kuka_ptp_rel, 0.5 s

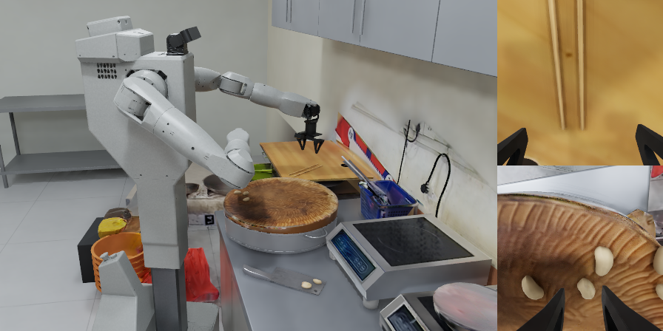R joints -59 -18 96 111 34 4 87, 311 133 176, 1 1 -100, -18 98 0, 31. L joints 66 64 -82 -62 -16 -42 67, 617 593 201, 0 -3 -100, -76 65 -2, 89. Camera 563 -1684 935, -11 93 -34, 99 12 0

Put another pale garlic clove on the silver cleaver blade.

R: PTP_REL {A1 0.46, A2 1.63, A3 0.49, A4 -1.13, A5 0.47, A6 -0.58, A7 -0.19}
R: GRIP(31.4)
L: GRIP(90.0)
